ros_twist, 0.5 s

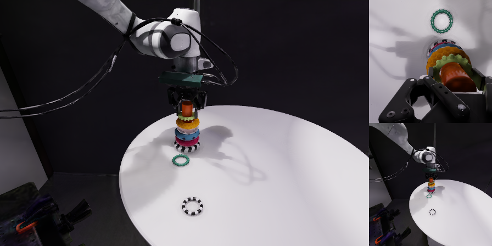R 684 27 144, -1 -1 -100, -43 90 0, 66. Camera 186 -479 509, 60 63 -49, 72 -70 -1

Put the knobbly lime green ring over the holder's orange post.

twist: {linear: {x: 0.000, y: 0.000, z: -0.014}, angular: {x: 0.00, y: 0.00, z: 0.00}}
gripper: {position: 0.050}
